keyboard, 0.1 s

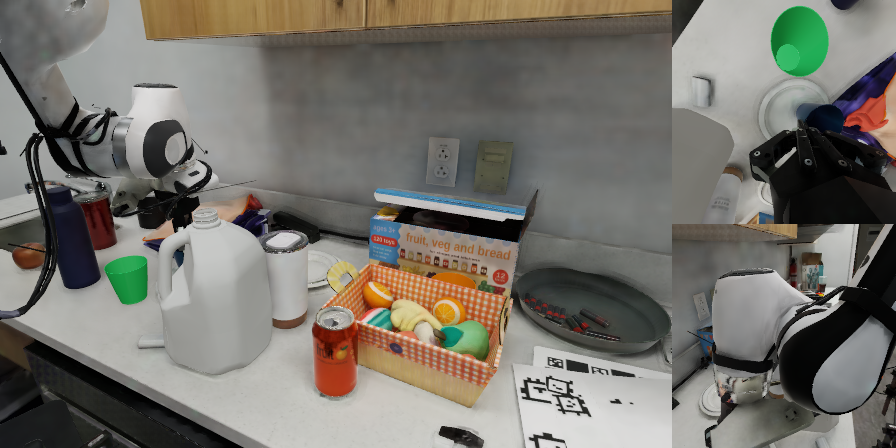R -313 367 744, -4 98 18, -27 -18 95, 3. Camera 448, 0 38 93, 100 1 0

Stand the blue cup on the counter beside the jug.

> r4 x3
